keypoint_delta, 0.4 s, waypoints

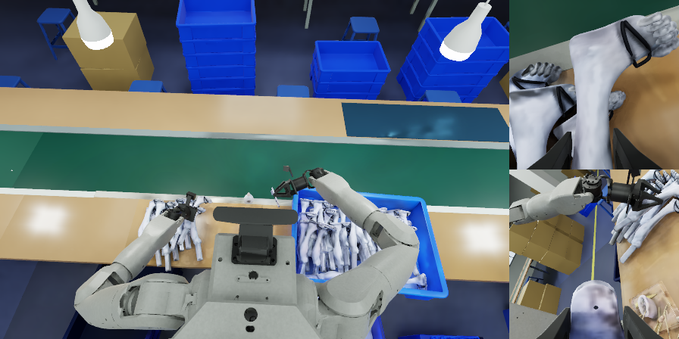R 101 1157 617, -93 22 -30, 0 81 59, 38. L -314 1378 639, 23 80 55, 93 -1 -38, 30. Camera 1460, 0 84 54, 100 0 0

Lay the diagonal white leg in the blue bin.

R500499500500532522500471478 L555407472480470545540462527
